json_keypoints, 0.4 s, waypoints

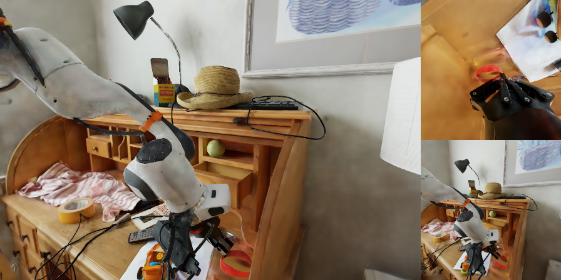R 626 -399 66, 49 -14 -86, 26 97 -1, 2. Camera 236 -662 454, 77 61 -20, 62 -78 0
{"arm": {"points": [567.6, -382.4, 170.0, 623.1, -409.7, 66.6, 628.9, -388.4, 66.4]}}

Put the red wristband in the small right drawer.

{"arm": {"points": [565.9, -383.0, 169.5, 620.3, -408.7, 65.2, 625.6, -389.4, 65.2]}}
